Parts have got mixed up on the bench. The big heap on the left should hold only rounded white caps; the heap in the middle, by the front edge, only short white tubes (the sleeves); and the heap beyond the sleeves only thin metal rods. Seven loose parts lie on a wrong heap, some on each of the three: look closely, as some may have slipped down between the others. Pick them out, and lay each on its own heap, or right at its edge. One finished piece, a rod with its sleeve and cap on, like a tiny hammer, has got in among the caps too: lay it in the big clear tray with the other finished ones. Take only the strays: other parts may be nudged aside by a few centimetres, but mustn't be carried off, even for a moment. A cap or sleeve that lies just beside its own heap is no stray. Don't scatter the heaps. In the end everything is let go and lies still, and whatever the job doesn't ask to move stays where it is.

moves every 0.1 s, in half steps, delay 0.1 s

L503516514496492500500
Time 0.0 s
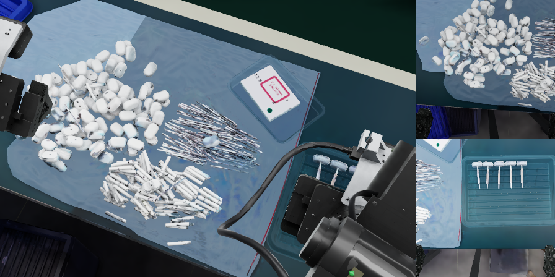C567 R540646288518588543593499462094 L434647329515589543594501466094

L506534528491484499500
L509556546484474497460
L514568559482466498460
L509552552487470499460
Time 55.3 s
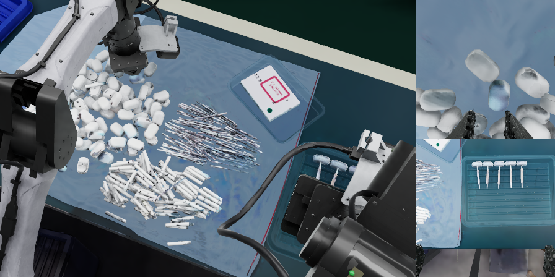C567 R540646288518588543593499462094 L461707380503600508518507402024

L429458454483496506494
L420492447479494508494
L433476459489496504494
L454448479
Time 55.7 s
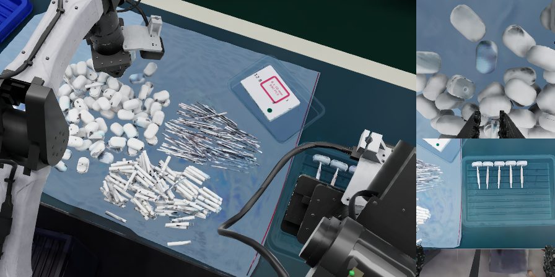C567 R540646288518588543593499462094 L452709375499600496520497402017

L471446490510500498500
L479458495510500498500
L482472503510500498500
L484478508510498498500
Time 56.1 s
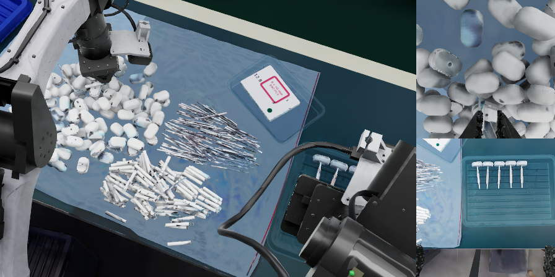C567 R540646288518588543593499462094 L448708371499600494521494402014

L484478508510498498500
L484476508513498500500
L484474508513498500500
L486466509515500499500
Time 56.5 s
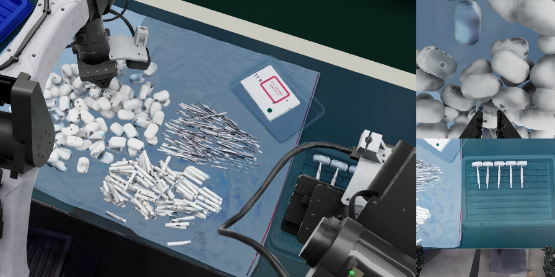C567 R540646288518588543593499462094 L447712370498600491521492403014

L489458515516500498500
L489454515515498499500
L490454514515498499500
L490454512513498500500
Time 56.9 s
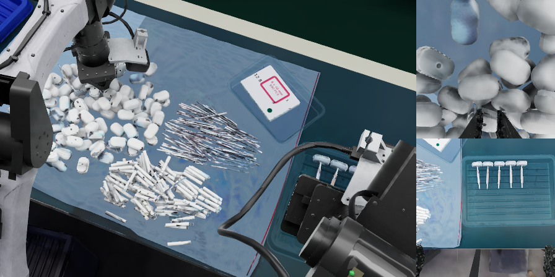C567 R540646288518588543593499462094 L446712370499600492521493402014

L490454512513498500500
L490458512513498500500
L493470509508500499500
L496486506
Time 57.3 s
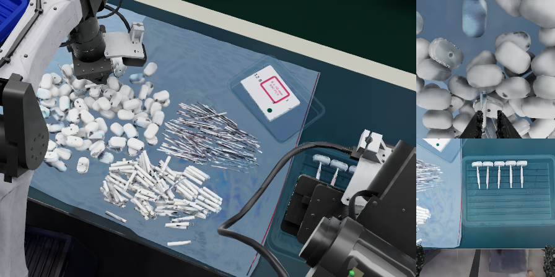C567 R540646288518588543593499462094 L445707371500600497522497402014

hold
L499504503
L499504503
L501504502
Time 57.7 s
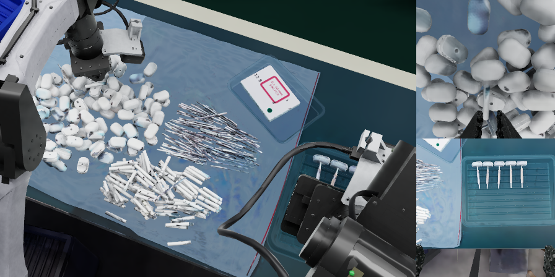C567 R540646288518588543593499462094 L445706372500600498521498402014

L500504500
L500506500
L499508498
L499508498
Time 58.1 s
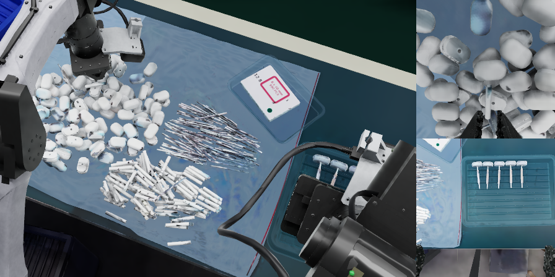C567 R540646288518588543593499462094 L445705372500600499521499402014

L501508497
L501508497
L499514496
L496520495
L496526495
L495532493
L496534495
L495532498
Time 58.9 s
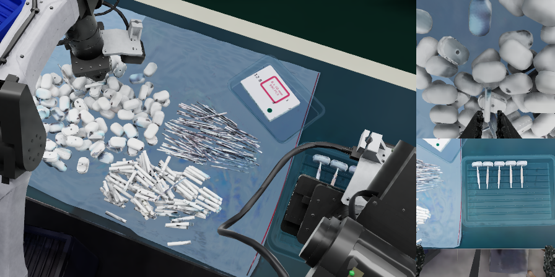C567 R540646288518588543593499462094 L445707371500600498521498402014

L496528501
L496528500
L497528499
L497528499
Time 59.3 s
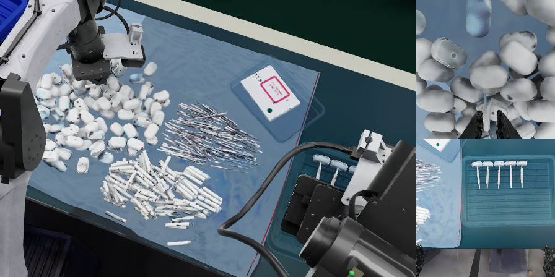C567 R540646288518588543593499462094 L445710372500600498521498402014

L497524499
L497524499
L497520497
L497518497
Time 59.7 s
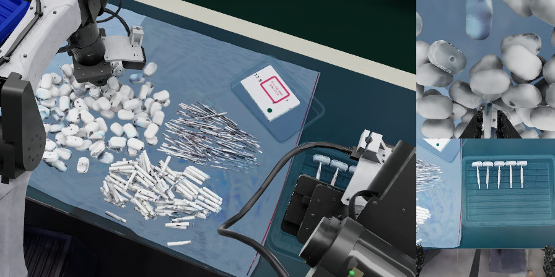C567 R540646288518588543593499462094 L445711372500600498521498402014

L496516495
L496516495
L496514495
L496512495
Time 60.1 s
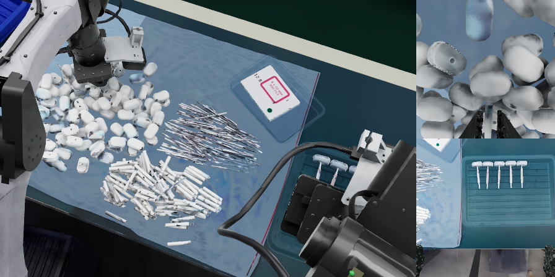C567 R540646288518588543593499462094 L445712372500600498521498402014

L497510497
L497506499
hold
hold
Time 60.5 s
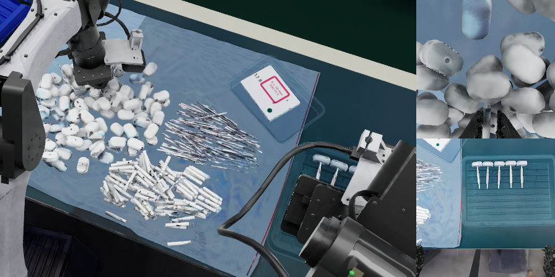C567 R540646288518588543593499462094 L445713372500600498521498402014

hold
hold
L499500498500498500495
L499500498500498500495
L500500500500498500495
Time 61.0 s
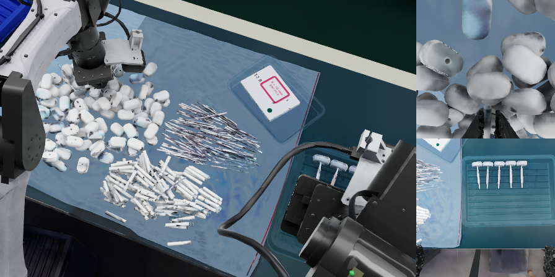C567 R540646288518588543593499462094 L445714371500600498521498402010

L501496502500498500495
L501496502502498499495
L501496502500498500495
L501496502500498500495
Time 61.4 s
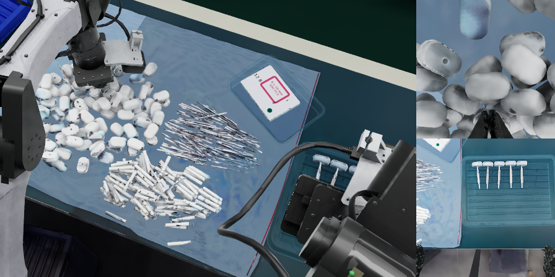C567 R540646288518588543593499462094 L445714371500600497521498402005

L501496502500498500495
L501490502500498500507
L500480500
L500470500
L499462496
L499470492
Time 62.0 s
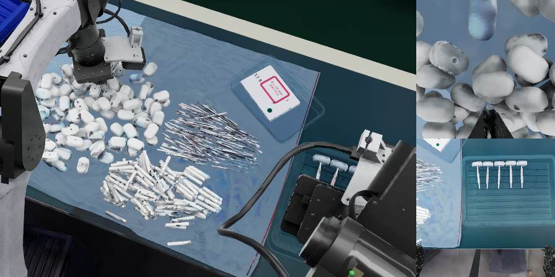C567 R540646288518588543593499462094 L445711373500600500521500402006

L498482488
L498492484494500502500
L497494486
L498494488
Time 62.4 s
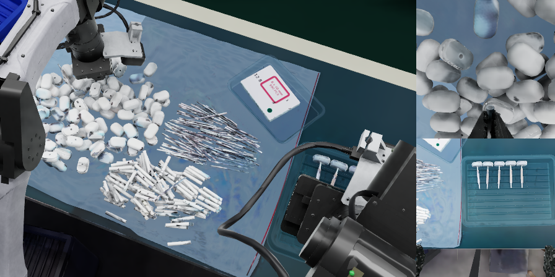C567 R540646288518588543593499462094 L445709373500600500521500402006

L498494490
L500494494
L501494497
L503494501
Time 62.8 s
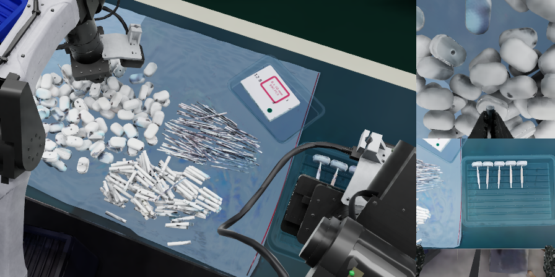C567 R540646288518588543593499462094 L444709371499600497521497402006

L503494501
L501494504
L503496503
L503496503
L503496501
L503496501
L501496502
L501496502
L503496501
L506474493
L509452484
L521448458
L533454434502502499500
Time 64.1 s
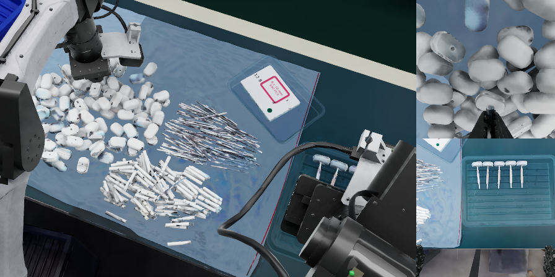C567 R540646288518588543593499462094 L444705371499600499522499403006

L544472413
L536494437
L535510451500502500500
L535518451
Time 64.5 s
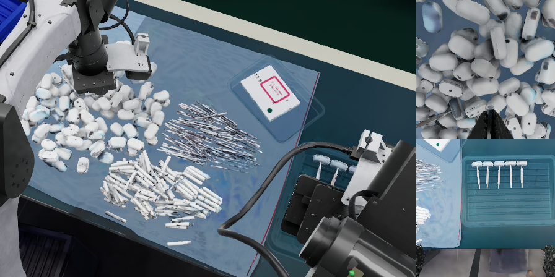C567 R540646288518588543593499462094 L450699359499600498520498402006

L539518432500502500500
L537508452
L541504455507502495500
L539510449505500496500
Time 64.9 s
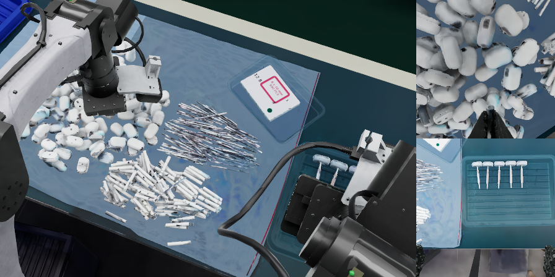C567 R540646288518588543593499462094 L455699348498600497518497402006

L541514431
L537512452
L539512451503502497500
L540516447
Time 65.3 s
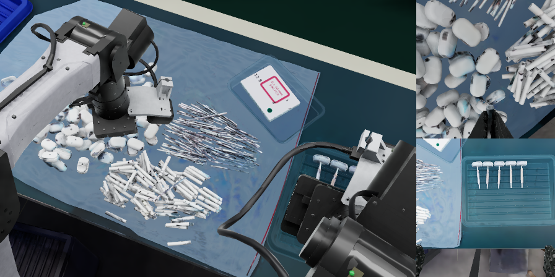C567 R540646288518588543593499462094 L460699338498600497517498401006

L544518428
L537514445
L530528459503500497500
L523542470
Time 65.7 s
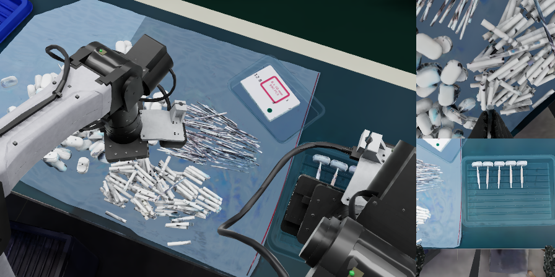C567 R540646288518588543593499462094 L465699328498600498514498401006

L522552468
L526546473
L525536480505500496500
L518532491505500496500
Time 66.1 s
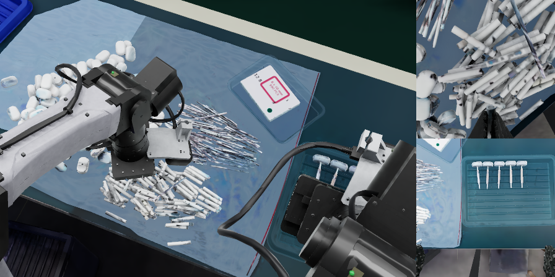C567 R540646288518588543593499462094 L467705322497600497515497401006

L512530498505500496500
L509532501
L506534500
L506534500
